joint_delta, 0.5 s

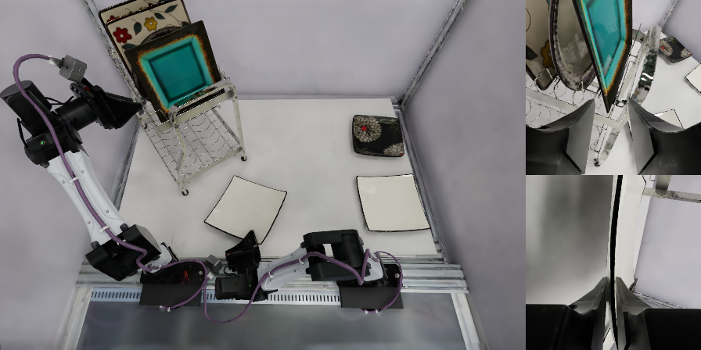R joints 98 119 65 -16 67 -20, 111 68 66, 89 26 -37, 36 8 93, 9. L joints 38 77 95 -35 76 5, 317 346 452, 77 -63 -11, -60 -77 20, 38. Camera -171 15 969, 49 1 -87, 2 -100 -1

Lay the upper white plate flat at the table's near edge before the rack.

R505401284844430248491 L500500500500500500499
